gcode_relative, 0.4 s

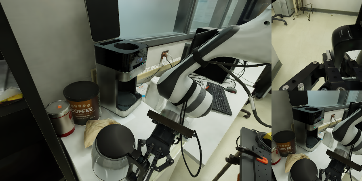R 497 338 95, -3 91 -42, 100 3 0, 19. Camera 430 520 523, 46 -70 -55, -80 -59 8

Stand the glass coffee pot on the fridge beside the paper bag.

G91 G1 X-0.4 Y-0.2 Z0.6 A0.0 B0.0 C0.0 S32.4
